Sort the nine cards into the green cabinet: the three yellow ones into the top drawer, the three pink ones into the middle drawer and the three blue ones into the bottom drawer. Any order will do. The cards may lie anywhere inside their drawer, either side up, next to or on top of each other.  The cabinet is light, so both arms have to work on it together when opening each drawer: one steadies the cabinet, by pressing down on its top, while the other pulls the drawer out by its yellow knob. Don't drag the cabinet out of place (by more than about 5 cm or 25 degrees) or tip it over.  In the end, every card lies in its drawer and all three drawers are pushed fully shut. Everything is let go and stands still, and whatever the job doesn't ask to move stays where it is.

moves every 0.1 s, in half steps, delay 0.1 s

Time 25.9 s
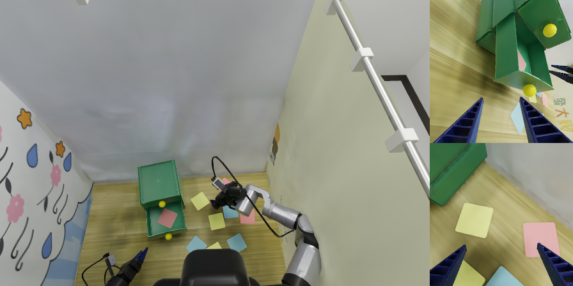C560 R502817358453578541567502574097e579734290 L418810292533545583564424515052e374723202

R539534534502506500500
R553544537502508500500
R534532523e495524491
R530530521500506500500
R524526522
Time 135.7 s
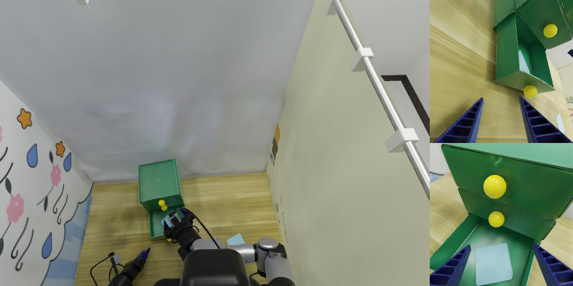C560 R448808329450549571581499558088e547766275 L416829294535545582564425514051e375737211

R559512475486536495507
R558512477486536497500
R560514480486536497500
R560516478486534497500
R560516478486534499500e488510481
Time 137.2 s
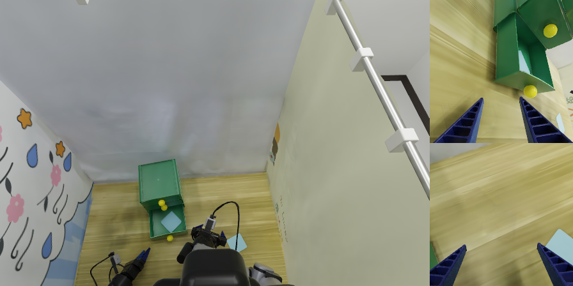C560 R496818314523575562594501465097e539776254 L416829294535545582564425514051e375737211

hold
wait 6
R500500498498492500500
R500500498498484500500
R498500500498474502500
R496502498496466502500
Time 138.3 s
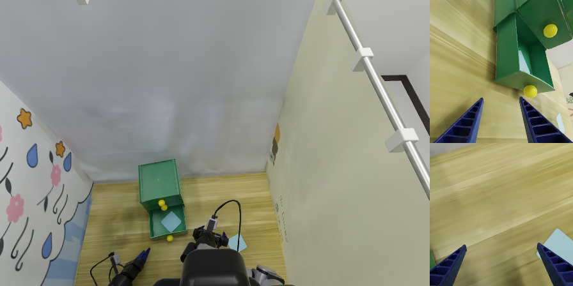C560 R497819314518577561596500472097e543777252 L416829294535545582564425514051e375737211

R500500498496464500500
R498500498496462500500
R498500498496462502500
R500498500496464502500
R500496502496464500500
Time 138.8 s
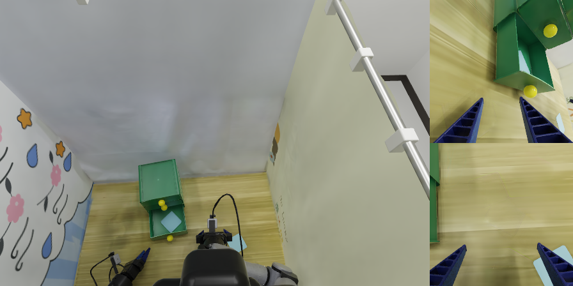C560 R497820313496580560600500506097e557775254 L416829294535545582564425514051e375737211

R498496504498464500500
R500496504498464500500e546484504
R502498502498464500500e546482506
R506500499496466500500
R508500499496464498500
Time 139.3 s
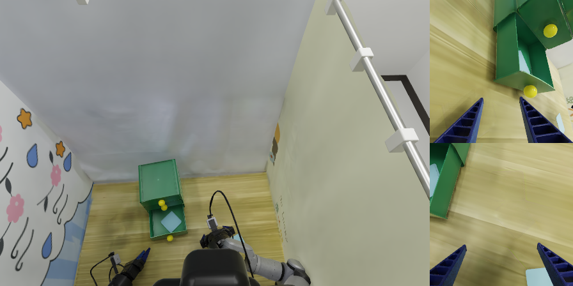C560 R496820312477582552592500540097e570770257 L416829294535545582564425514051e375737211

R506498501498464498500
R508500499498464498500
R508500497498464498500
R512500499498464498500
R514504497498464496500
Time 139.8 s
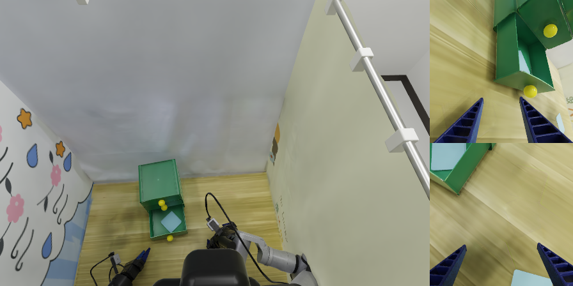C560 R498821310462584538572501570097e582761261 L416829294535545582564425514051e375737211

R518506498498466496500e529468513
R517508492498464496500e525470510
R521506494498466496500
R523506492498464496500
R523510488498464496500
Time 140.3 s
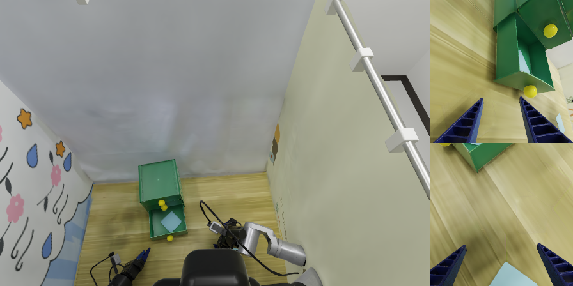C560 R502822307454586521544501590097e590753265 L416829294535545582564425514051e375737211

R525512486499466494500
R527512487499464494500
R529512487500464496500
R531512487500466496500
R530514481499464494500
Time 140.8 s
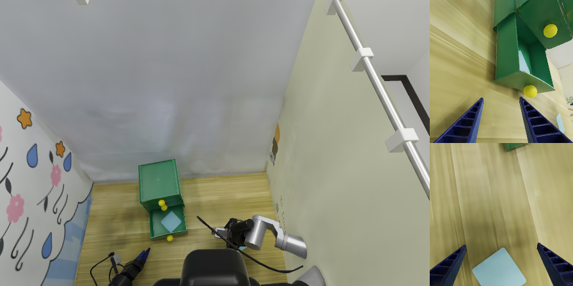C560 R508825302452588504510500600097e594745268 L416829294535545582564425514051e375737211

R530512485501464494500
R530514483501466494500
R530516483501466494500
R519510492498480496500
R516510496500486496500
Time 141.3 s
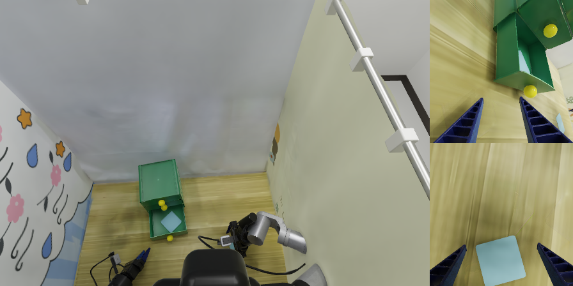C560 R515828297457590490478500597097e595741271 L416829294535545582564425514051e375737211

R517512492500480496500
R517512490498484498500
R508512499500492498500
R504514498
R500514498
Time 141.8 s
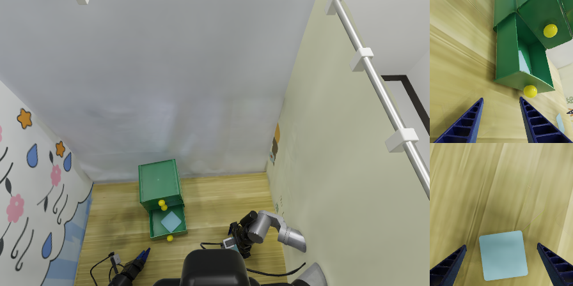C560 R518831296460591485466500594097e595741271 L416829294535545582564425514051e375737211

R502512498500498500500
R502514496
R502514496498498500500
R500510496e497490512
R500504498e499488512
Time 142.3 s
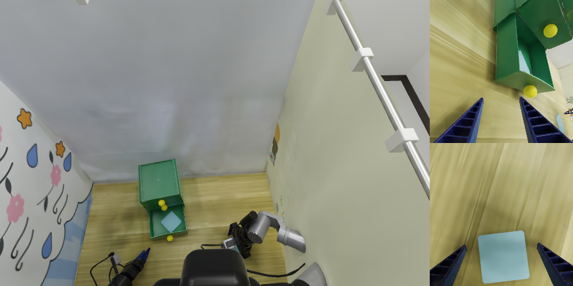C560 R518833295460590485465500594097e594742271 L416829294535545582564425514051e375737211

R504502502
hold
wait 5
R498510500
R498520502502498500500
R500522500
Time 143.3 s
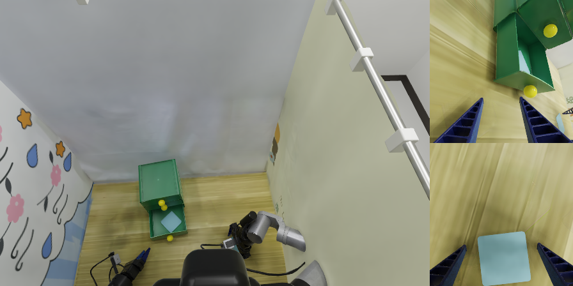C560 R518835296460591485464500593097e594741273 L416829294535545582564425514051e375737211

R502520496
R500512496
R500510496e497492510
R500512496e497490512
R504512500
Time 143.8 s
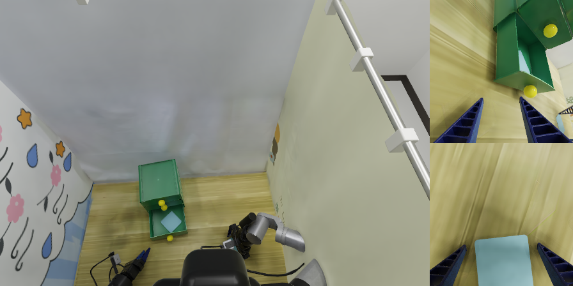C560 R518839295460590485464500593097e592742273 L416829294535545582564425514051e375737211

R502512500
R498510500
R500506498500500500465
R500504498500500500465e499490510
R500504496500500500479e499490510
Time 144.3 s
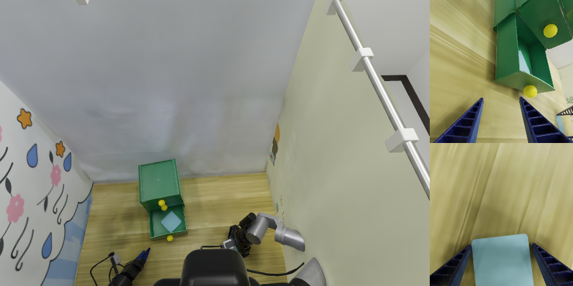C560 R518841296460591485464500593080e592742274 L416829294535545582564425514051e375737211

R504504496500500498487
R504504496500500498487
R504504496500498498487
R504504496
R504504496
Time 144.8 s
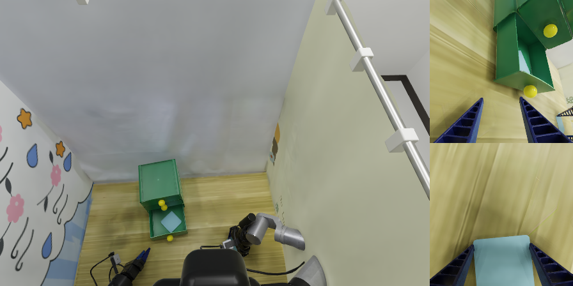C560 R518841296460591485465500594076e592740276 L416829294535545582564425514051e375737211

R504504496
R504504496
R504482496500498500506
R504462496
R483450508500506504500
R464448515497512508500
R452454520497518512500
R445460525499522512500
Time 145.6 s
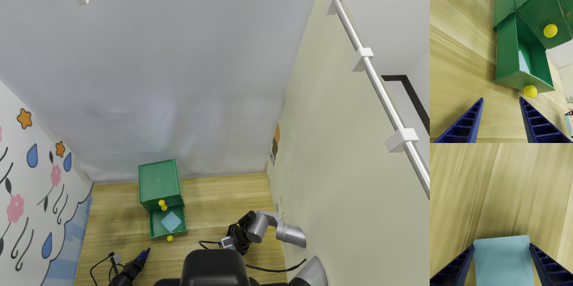C560 R514831297456589486471500596076e593737276 L416829294535545582564425514051e375737211

R448468521499518512500
R444470523501518514500
R439470524499524514500
R456480514499514510500
R456482514501514512500
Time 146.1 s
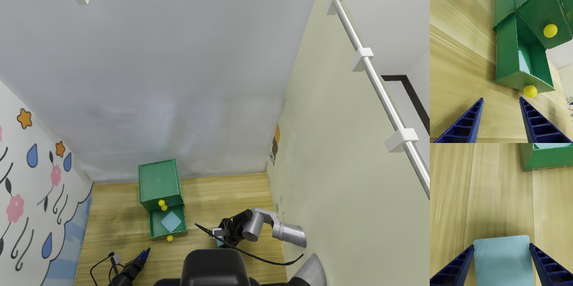C560 R501823304445584495490500600076e591739278 L416829294535545582564425514051e375737211

R446478521501522514500
R438474520501522514500
R440476520501522514500
R444478519503520514500
R446480517503518514500
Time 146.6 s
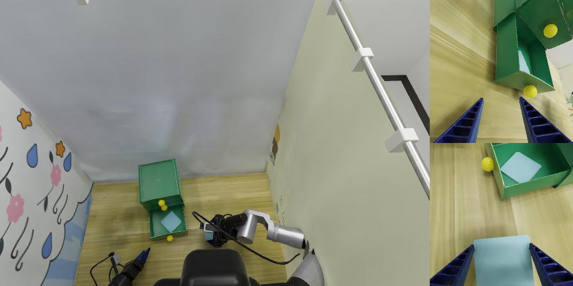C560 R487818310436577508510499599076e587743278 L416829294535545582564425514051e375737211

R448480515501518514500
R450480515503520512500
R450482515503518510500
R451484513503516512500
R456484518503518512500e468546479
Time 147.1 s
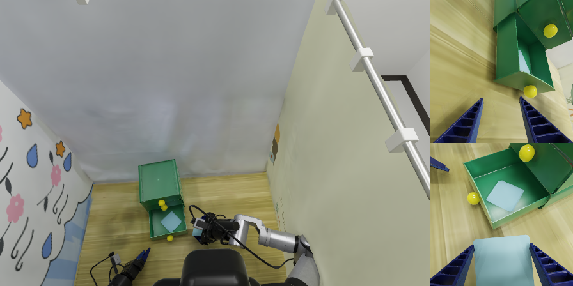C560 R474813315431569522528498596076e581752276 L416829294535545582564425514051e375737211

R458488514503518510500
R458488516503518510500
R458488516503518510500
R460490518503518508500
R458490516503516508500
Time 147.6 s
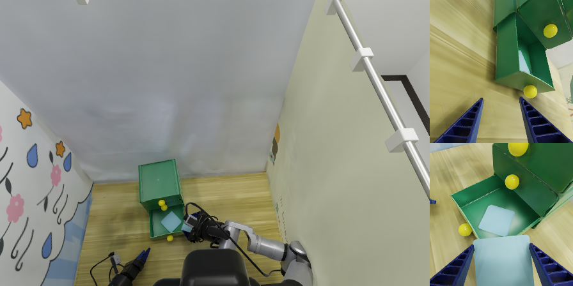C560 R462809320429561536544497590076e571763271 L416829294535545582564425514051e375737211

R460490516505518509500
R460494516505518509500
R458496514503518508500
R460496518503518508500
R460498516505516509500
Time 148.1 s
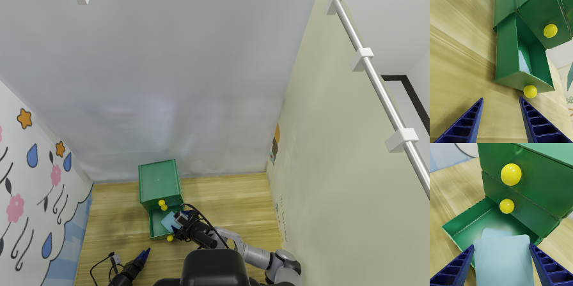C560 R451807325432553550557497582076e558771264 L416829294535545582564425514051e375737211

R462502518505518509500
R460512516503518508500
R462520516503516506500e449506487
R477536512502510502500e472500501
R485544507
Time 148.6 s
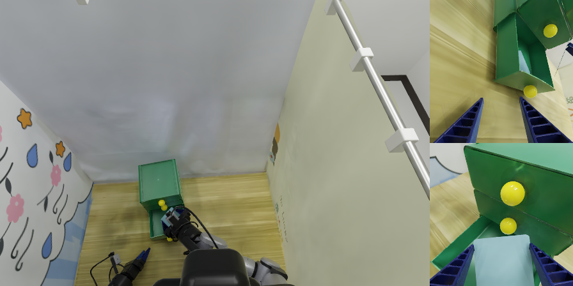C560 R441809330437546562569498572076e544775258 L416829294535545582564425514051e375737211

R493548505
R496546504
R498530500
R500526500e502494516
R498526502e502492520
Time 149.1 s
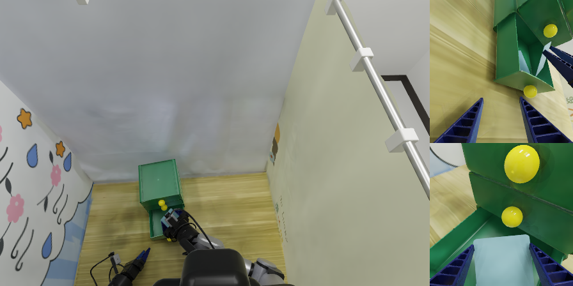C560 R439818331437546563570498572076e541775258 L416829294535545582564425514051e375737211

R502524502
R500520502
R498516502
R500516500e501494514
R500514500e502494516
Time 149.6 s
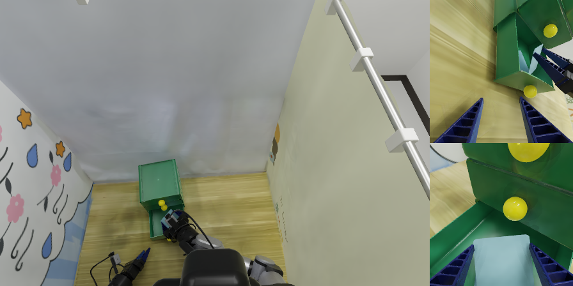C560 R438823331437546563570498572076e541774261 L416829294535545582564425514051e375737211

R502512502
R502512502
R500510502
R498508500
R500504500500502502514e501494512
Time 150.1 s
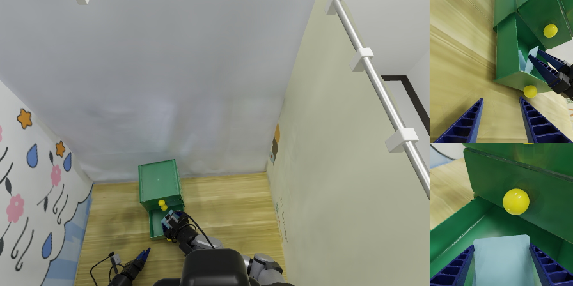C560 R438826331437546563569497572076e540773262 L416829294535545582564425514051e375737211

R502502500500502502510e503494512
hold
hold
hold
hold
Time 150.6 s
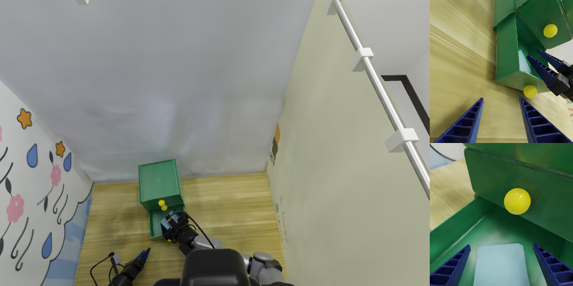C560 R438826331437545563570497572086e541773264 L416829294535545582564425514051e375737211

hold
hold
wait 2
R502478498
R504456496
R499434494 L520504506
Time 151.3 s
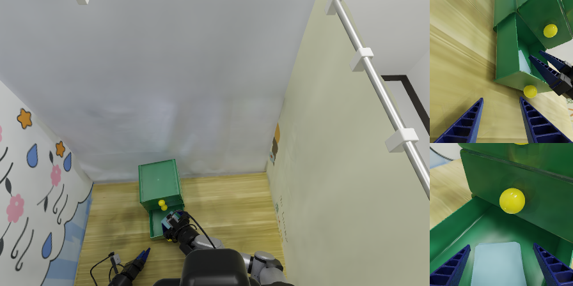C560 R440824331438546563570497571086e542772265 L416829294535545582564425514051e375738211

R499426490 L539508512
R499442492 L537504512
R499454494e514486525 L542506520
R507460495e517484528 L555512529
R503468494 L546504526
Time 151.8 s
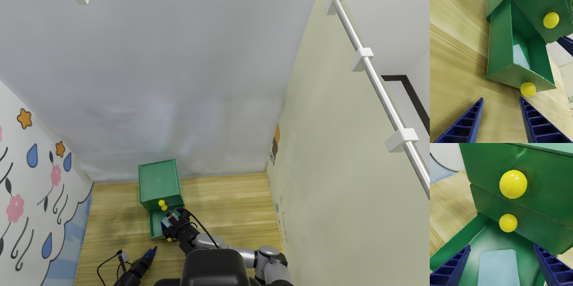C560 R441811330438546564570498571086e548770269 L425831296535546582565425514051e379743209

R525480490 L524500540502500496500
R553484489 L519502558
R567496488 L510500565
R565502488 L498498564
R563506490498500502500 L492498564
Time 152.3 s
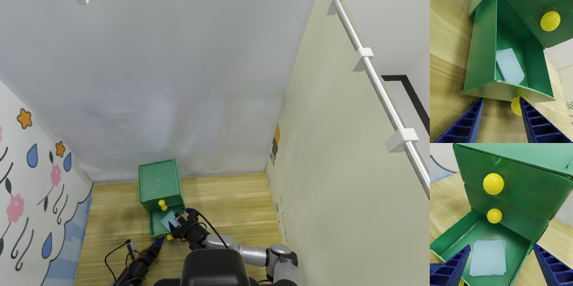C560 R453807329437545563570497571086e559768270 L431832309536544582564424513051e382751213

R563508490 L492498564
R565512490 L490498561
R565512490498500502500 L488500561
R565512492 L489500557
R565512492498498504500 L489500555
